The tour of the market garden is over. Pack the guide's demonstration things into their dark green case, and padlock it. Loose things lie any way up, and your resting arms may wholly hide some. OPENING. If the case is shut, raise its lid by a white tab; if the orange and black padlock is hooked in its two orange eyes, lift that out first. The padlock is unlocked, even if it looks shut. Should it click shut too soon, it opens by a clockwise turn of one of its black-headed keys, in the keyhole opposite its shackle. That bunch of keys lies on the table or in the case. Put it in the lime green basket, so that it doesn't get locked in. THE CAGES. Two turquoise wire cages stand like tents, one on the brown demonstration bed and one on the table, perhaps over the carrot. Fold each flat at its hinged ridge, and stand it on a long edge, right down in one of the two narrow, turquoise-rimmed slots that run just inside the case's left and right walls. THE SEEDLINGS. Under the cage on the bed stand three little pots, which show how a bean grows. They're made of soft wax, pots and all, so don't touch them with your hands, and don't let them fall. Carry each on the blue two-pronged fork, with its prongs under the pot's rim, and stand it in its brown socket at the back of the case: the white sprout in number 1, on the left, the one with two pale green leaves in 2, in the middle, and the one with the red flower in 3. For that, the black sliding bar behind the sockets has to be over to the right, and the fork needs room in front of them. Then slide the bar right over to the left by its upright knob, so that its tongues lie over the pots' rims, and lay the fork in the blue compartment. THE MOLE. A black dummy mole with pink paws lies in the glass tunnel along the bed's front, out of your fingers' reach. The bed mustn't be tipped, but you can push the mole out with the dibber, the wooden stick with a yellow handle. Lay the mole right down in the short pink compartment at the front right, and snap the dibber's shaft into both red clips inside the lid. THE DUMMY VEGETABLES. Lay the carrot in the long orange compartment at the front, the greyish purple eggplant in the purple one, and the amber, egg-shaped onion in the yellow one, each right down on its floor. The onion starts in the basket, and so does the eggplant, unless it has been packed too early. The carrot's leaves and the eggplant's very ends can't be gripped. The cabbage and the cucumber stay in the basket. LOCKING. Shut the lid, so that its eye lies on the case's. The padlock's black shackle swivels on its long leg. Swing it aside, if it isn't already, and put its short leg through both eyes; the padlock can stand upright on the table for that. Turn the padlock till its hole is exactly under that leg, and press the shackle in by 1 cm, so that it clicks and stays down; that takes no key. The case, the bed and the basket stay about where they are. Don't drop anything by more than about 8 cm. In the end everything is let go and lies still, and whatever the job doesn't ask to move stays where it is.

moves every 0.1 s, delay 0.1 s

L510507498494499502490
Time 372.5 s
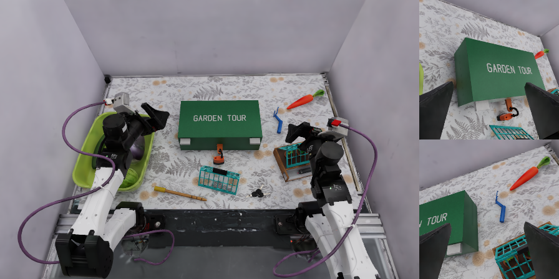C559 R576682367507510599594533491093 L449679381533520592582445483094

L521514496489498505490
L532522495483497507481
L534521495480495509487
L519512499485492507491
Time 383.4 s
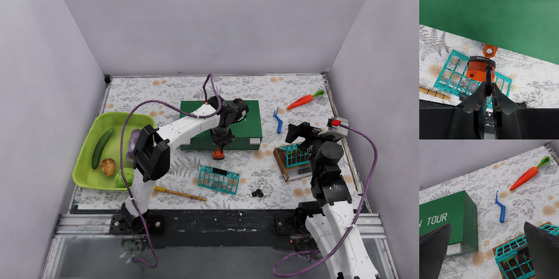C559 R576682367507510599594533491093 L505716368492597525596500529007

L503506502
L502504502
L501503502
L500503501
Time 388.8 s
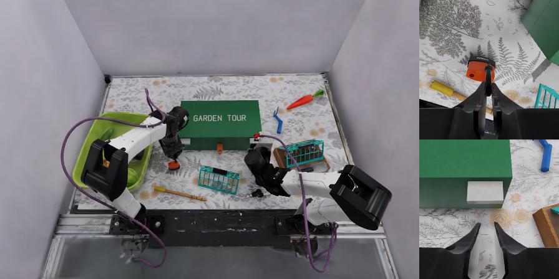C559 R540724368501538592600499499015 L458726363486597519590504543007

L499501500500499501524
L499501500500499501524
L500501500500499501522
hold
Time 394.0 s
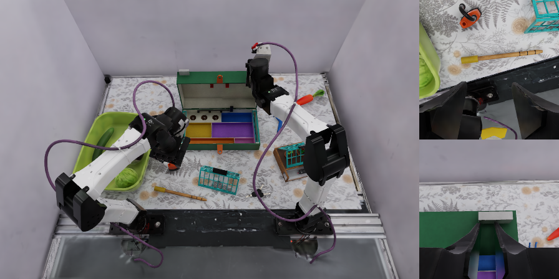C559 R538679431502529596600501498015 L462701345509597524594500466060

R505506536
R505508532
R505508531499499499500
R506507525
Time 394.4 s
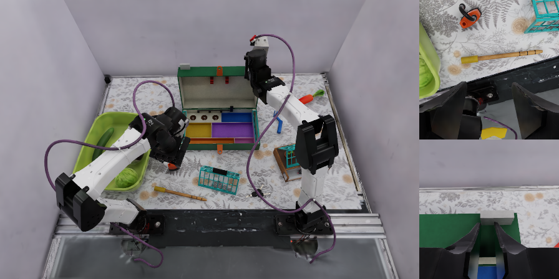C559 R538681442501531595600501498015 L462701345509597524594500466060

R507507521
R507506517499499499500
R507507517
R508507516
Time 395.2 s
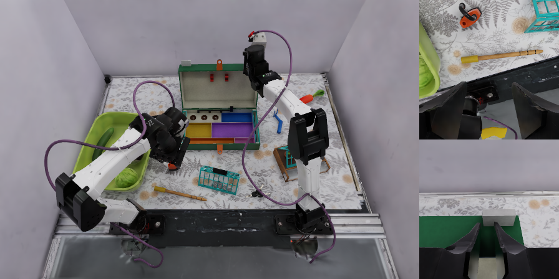C559 R537685450500532595600502499015 L462701344509597524594500466060

R509504510
R510503507
R509503505
R509502505
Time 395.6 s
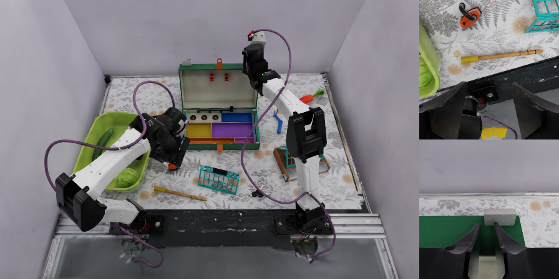C559 R537686452500532595600502500015 L462701344509597524594500466060

R509502505
R509502505
R509502504
R507501503
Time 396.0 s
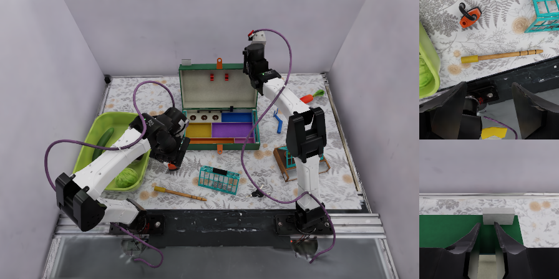C559 R538686453500533595600501500015 L462701344509597524594500466060

R504501502
hold
hold
hold
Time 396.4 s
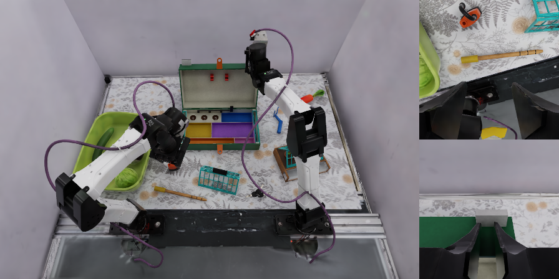C559 R540686453500533594600500499015 L462701344509597524594500466060

R499493488 L506501501500507500500
R499486475 L512502502501513500500
R500483468 L519504503501521500500
R500479461 L524506506501526499500
R508482455497504504500 L525507508501528499500
R511485451496507508500 L526506509501528499500
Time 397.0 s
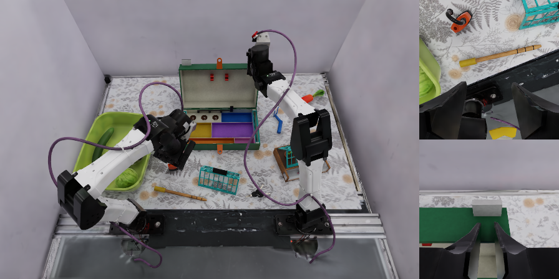C559 R541685449500533594600500499015 L465702343512597522589500455060

R511488456496508509500 L522503509502523499500
R515494454494510512508 L522502509502523498500
R517497455495512515508 L523500510502524497500
R517500458495512515507 L522499510502522497500
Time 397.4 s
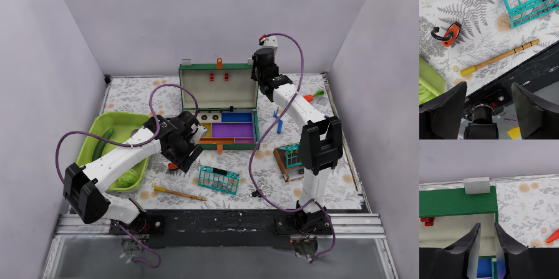C559 R545683437504538592600506493019 L470705343516597517576499435060

R521497456495514516508 L525499510502523497500
R522494456496515518507 L526499510503524497500
R521496459497514516505 L524498509503522497500
R526498457496515516507 L525499509503523496500
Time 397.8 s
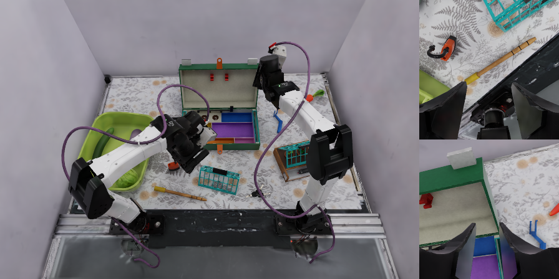C559 R548685426507545589597518484029 L475707344519597513562499422060

R528499457496516517506 L525499510502524496500
R525502461495514515505 L524498510502522496500
R526503458495515516500 L526499510502523497500
R525503457494515516500 L526499508502524496500
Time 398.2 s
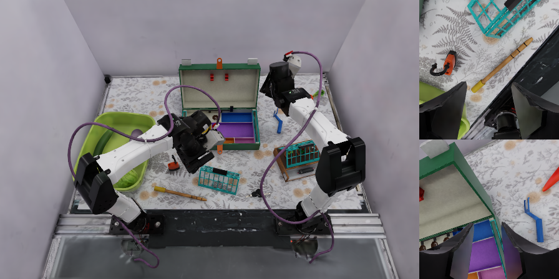C559 R555686416511551585591530471034 L480708345522597509547498412060

R521506459494513515500 L525499508502522496500
R522506457494513516500 L525501507502523496500
R522507455494513517500 L526503507502524496500
R519509458494512515500 L525502507502523496500
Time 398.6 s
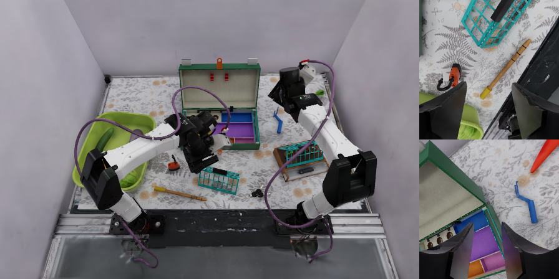C559 R562686406514556581582539458034 L484709345524597505530498405060

R520509457493513516500 L527507506502524495500
R519510456493513517500 L528510506502524495500
R517512459493511516500 L527510505502522495500
R519514456492512516500 L528515504502523494500
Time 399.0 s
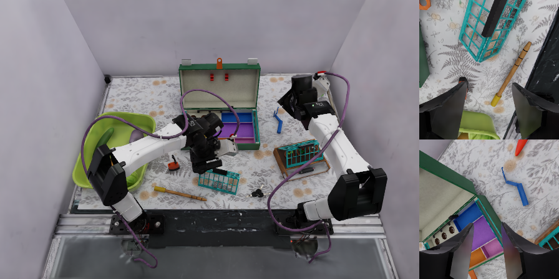C559 R569687396516563576571547447034 L489712345526596501511498401060

R518515455492512517500 L530519503502524494500
R515516458492511515500 L527519503502522494500
R515520456492511516500 L525523501501522495500
R514522456492511516500 L522524500500521495500
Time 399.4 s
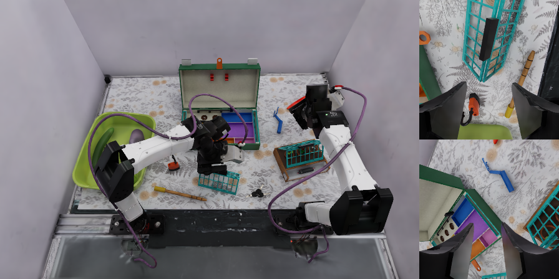C559 R576690385515569571557552437034 L496716345529596497492500400060

R514524459492511515500 L521521500500519495500
R514526458492511515500 L517515500500514496500
R511526461492510515500 L512510500500510497500
R510527463492509514500 L508506500499507498500
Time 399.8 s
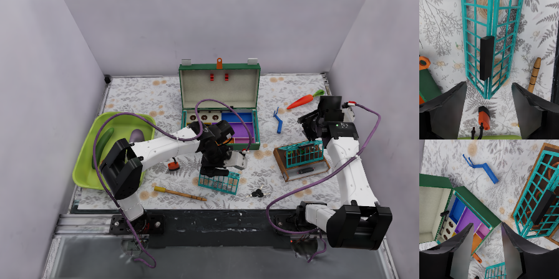C559 R582694375514574565542555428034 L500721345531595494479501402060

R506523469494507512500 L506506499499505498500
R502520474495505511500 L505506499498504499500
R501517477496504509500 L505506499498504499500
R501516479496504508500 L504505499498503499500
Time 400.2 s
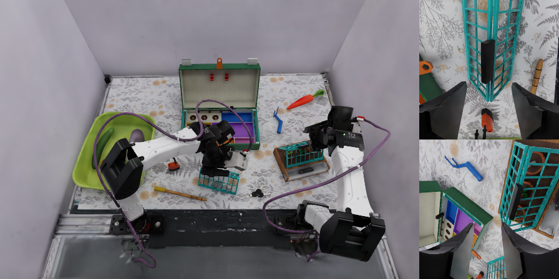C559 R586699368512579561531555423034 L501721345532595493476501403060

R500514481496503507500 L503503499
R499514483496502506500 L502500500
R498513484496502506500
R498514484497502505500
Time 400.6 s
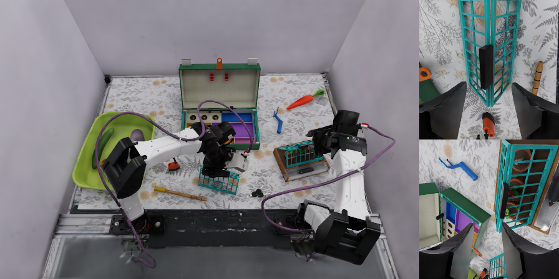C559 R588701364510580559525555420034 L502722345533594491474500404060

R498514483497502505500
R498512484497501504500
R497510487497500503500
R496509490497500502500
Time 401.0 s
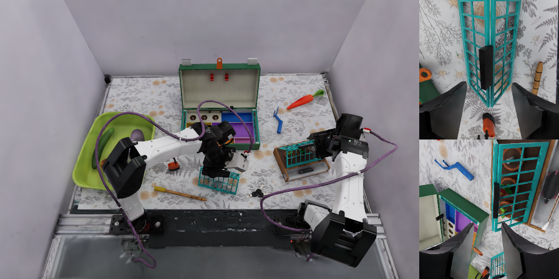C559 R589703362509581558521555419034 L502722345533594491473500404060

R495509491498499502500
R496509491
R496509491
R496507493
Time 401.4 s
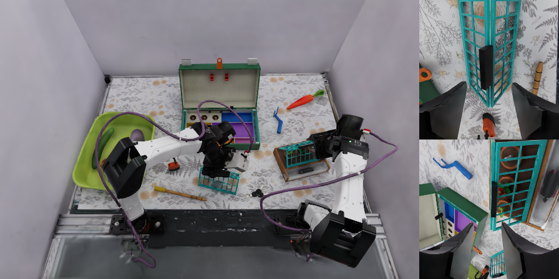C559 R588704361508582557521555419034 L502722345533594491473500404060

R497503496
R499501498
hold
hold
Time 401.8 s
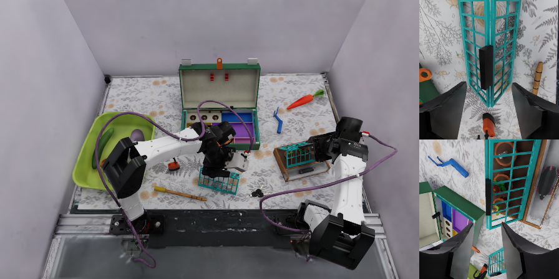C559 R588705360507582557520554419034 L502722345533594491473500404060

hold
L503508499
L506515498
L508519498
L508516499
L509515499
L508513500
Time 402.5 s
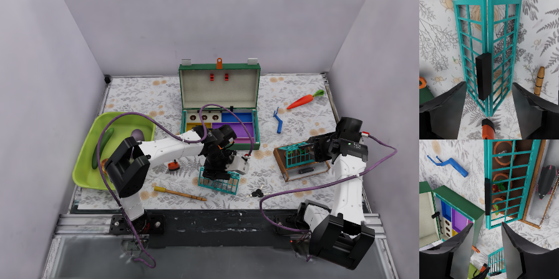C559 R588705360507582556520554418034 L502727344532594490473500404060

L508513499
L507513499
L507513499
L507512499
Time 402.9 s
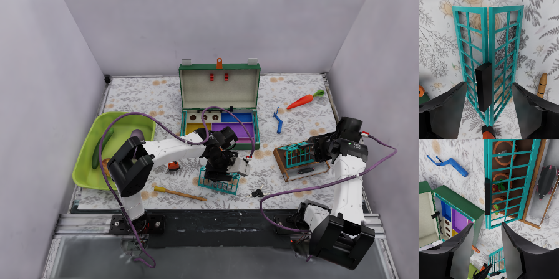C559 R588705360507582556520554418034 L504729344533594490473500404060

L506512499
L505509499
L503507500
L503505500
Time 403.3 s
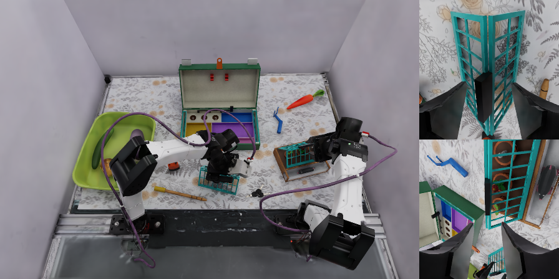C559 R588705360507582556520554418034 L505732344533594490473500404060

L502505500
L501505500
L501505500
L500504500
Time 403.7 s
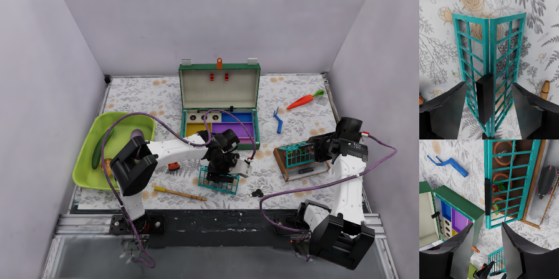C559 R588705360507582556520554418034 L506732344534594491473500404060

L500502500
hold
hold
L500499501500500500485
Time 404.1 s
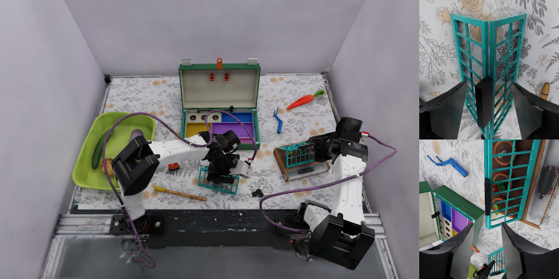C559 R588705360507582556520554418034 L506733343533594491474500404060

L500498501500501500485
L500495500500501500481
L500493500500501500491
L499491500500501500485
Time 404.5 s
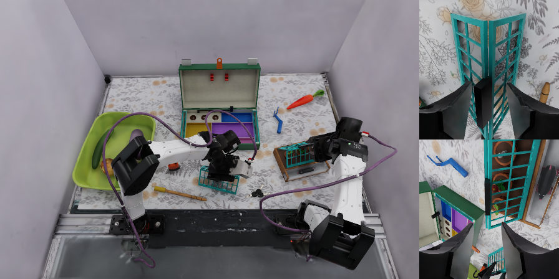C559 R588705360507582556520554418034 L506733344533594491474500403043

L498491499500501501490
L498490499500501501486
L497490499499501501490
L497489499499501501487
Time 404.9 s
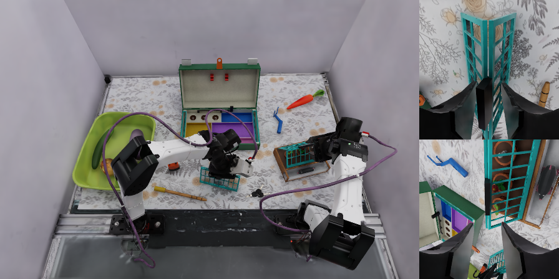C559 R588705360507582556520554418034 L506731344533594492474501403030

L497489498499501501492
L497489499500501501489
L498489499500501500493
L499488499500501500490
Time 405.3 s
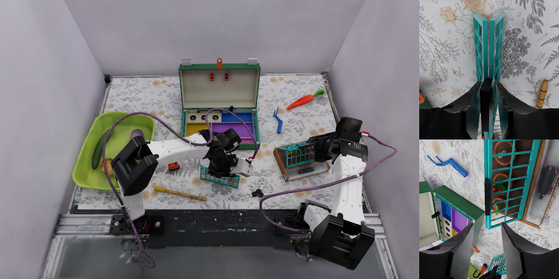C559 R588705360507582556520554418034 L506731344532594491474500403018

L499488500500501500493
L499487500500501499485
L500488500501501499489
L501488501501501499493
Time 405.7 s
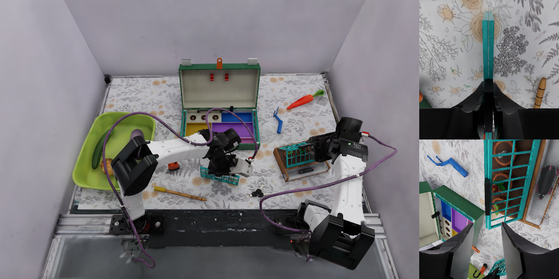C559 R588705360507582556520554418034 L505731343531595490474499403007

L501488501501501499493
L501488501501501498493
L502488502
L503490502
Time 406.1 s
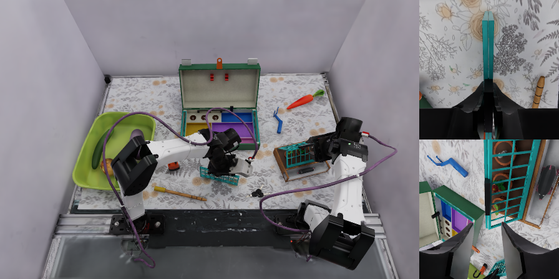C559 R588705360507582556520554418034 L505730343530595490474498403007

L503490502
L503492502
L502495501
hold
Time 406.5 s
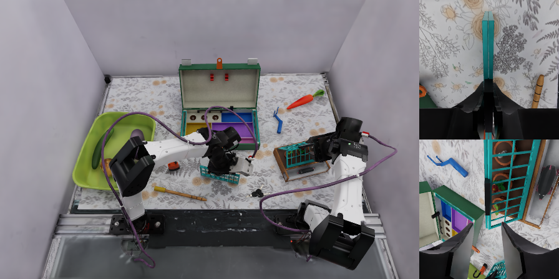C559 R588705360507582556520554418034 L505728343532594491474500403007

hold
hold
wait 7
L500487500
L500473500
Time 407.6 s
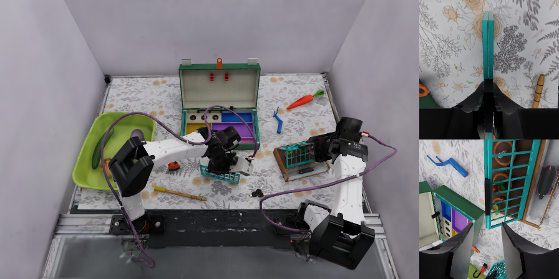C559 R588705360507582556520554418034 L506727344532594491473500404007

L497464504499496501494
L492462506499492501493
L482471512497485503493
L473480519496477504493
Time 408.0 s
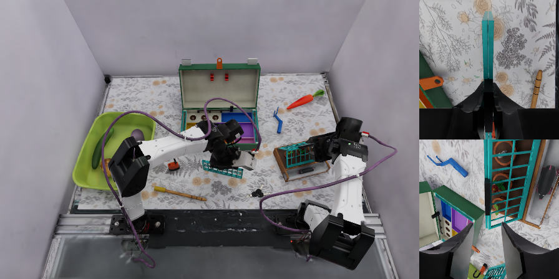C559 R588705360507582556520554418034 L508718346534594493474502403007

L470485526496471504494
L470487528496469504493
L472486528497468504494
L473484529498468504493
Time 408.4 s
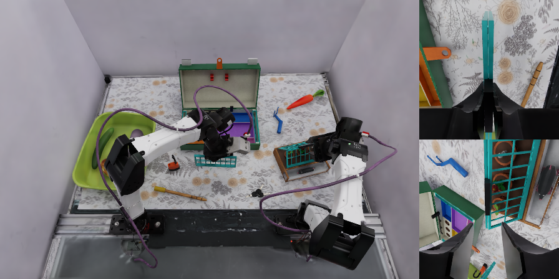C559 R588705360507582556520554418034 L502714352534594496494498400007

L473486529498468504493
L472488529498467505493
L472490529497467505494
L472492529497467506494
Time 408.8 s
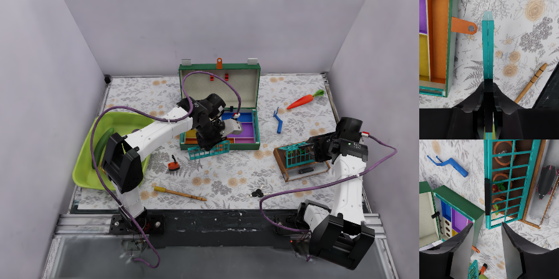C559 R588705360507582556520554418034 L495707362533594506525497403007

L473496530496467506494
L472501530495467507494
L472505530494467507494
L471507529494466506494
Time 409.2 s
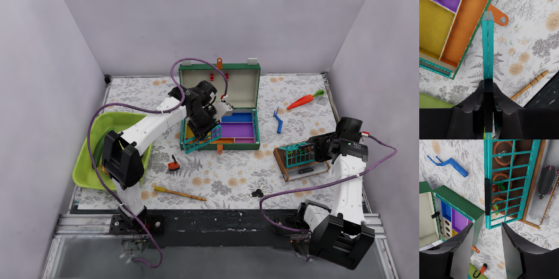C559 R588705360507582556520554418034 L489703372530595514551497414007

L472509529495466506493
L472511529495466506493
L473511530496467506493
L473512531496467506493
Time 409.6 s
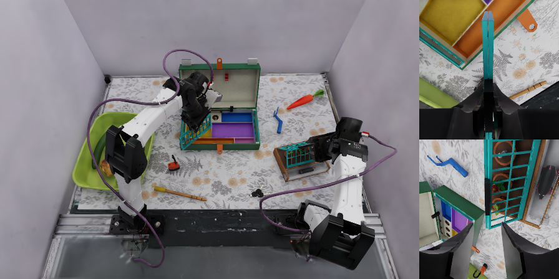C559 R588705360507582556520554418034 L482703381523596518573496432007

L472512531496467505494
L472511530496466505493
L471511530496466505494
L471511529495466506493
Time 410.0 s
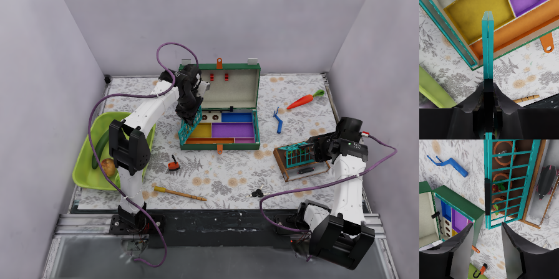C559 R588705360507582556520554418034 L477704389517596521587495451007

L472512527495468506494
L474512524495470506494
L476512518495474506494
L481511511496480505494
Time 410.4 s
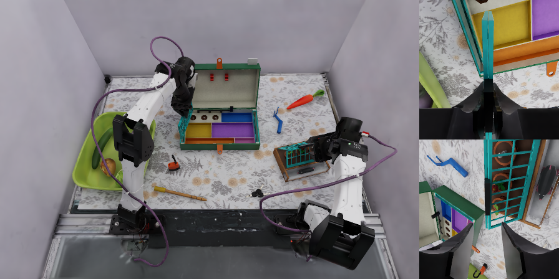C559 R588705360507582556520554418034 L471705399509597523598496480007

L484510506497485505493
L487510503497489505494
L489509503497491505494
L489513504498492505494
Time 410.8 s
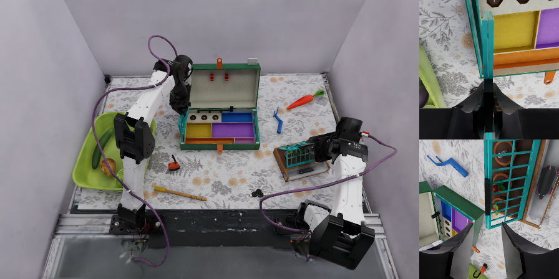C559 R588705360507582556520554418034 L469705401506597522599496490007

L489517504498492505494
L488520504497493505494
L488523504497493504494
L488523505498493504493
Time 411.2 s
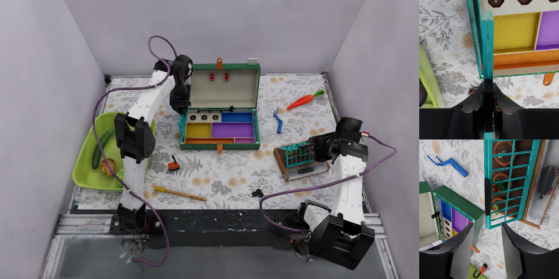C559 R588705360507582556520554418034 L469706401505597522600497492007

L489525506498493504494
L490521505499494504494
L491516506500494504494
L491514505499495504494
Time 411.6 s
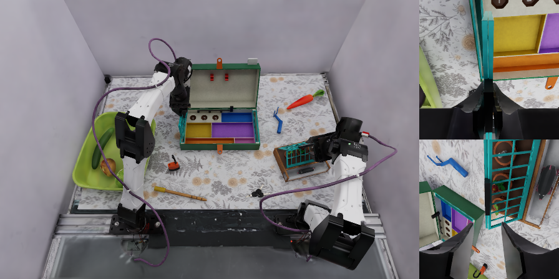C559 R588705360507582556520554418034 L468709401505598521600497494007

L491512504499495504494
L491512504499495504494
L491512504499495504494
L491511503499495504494
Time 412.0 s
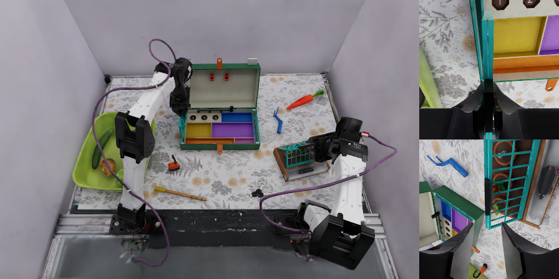C559 R588705360507582556520554418034 L468709402504598521600497494007

L493511502499497503494
L496508500499498502494
L499504500
hold
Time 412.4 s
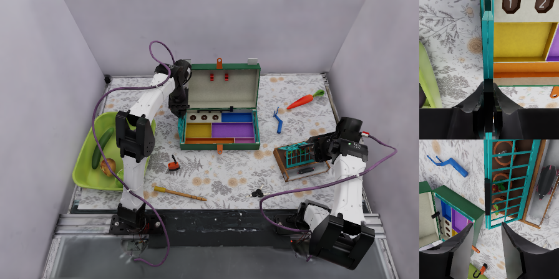C559 R588705360507582556520554418034 L465712402500598521600500499007

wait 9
L501500501
L501502502
L501503502500501500494
L501503503
L501507503
L500509503
L500509503
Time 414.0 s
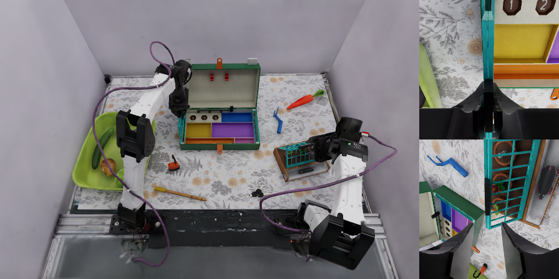C559 R588705360507582556520554418034 L465713403500598521600501499007

L500511502
L500512502
L500513502
L500512502
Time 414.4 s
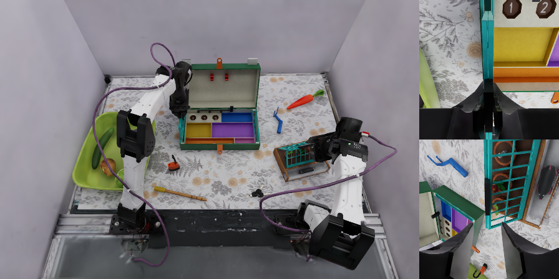C559 R588705360507582556520554418034 L466715403500598521600500499007

L499509502
L499506502
L499505501
L499505500
